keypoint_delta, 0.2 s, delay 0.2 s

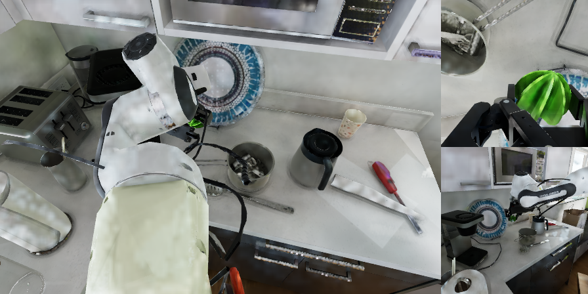R -71 521 542, 22 90 38, -87 0 50, 58. Camera 798, 0 77 64, 100 0 0

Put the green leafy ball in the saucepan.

R551523503452511498521510458
